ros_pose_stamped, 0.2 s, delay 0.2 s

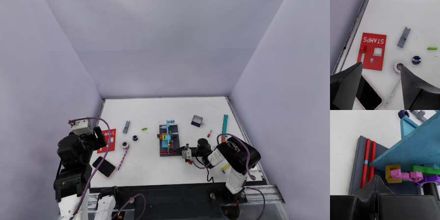R 252 -35 55, 10 98 -18, 83 2 56, 0. L 240 359 322, 91 20 -36, 21 -98 -1, 60. Camera -55 41 878, 62 -2 -79, -4 -100 0
right_pose: {position: {x: 0.2518, y: -0.0350, z: 0.0552}, orientation: {x: -0.389, y: -0.664, z: -0.580, w: 0.266}}
right_gripper: {position: 0.0000}
left_pose: {position: {x: 0.2396, y: 0.3588, z: 0.3219}, orientation: {x: -0.822, y: -0.085, z: -0.560, w: 0.061}}
left_gripper: {position: 0.0596}

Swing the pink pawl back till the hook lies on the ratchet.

right_pose: {position: {x: 0.2563, y: -0.0239, z: 0.0579}, orientation: {x: -0.386, y: -0.662, z: -0.584, w: 0.267}}
left_pose: {position: {x: 0.2396, y: 0.3588, z: 0.3220}, orientation: {x: -0.822, y: -0.085, z: -0.560, w: 0.062}}
left_gripper: {position: 0.0600}
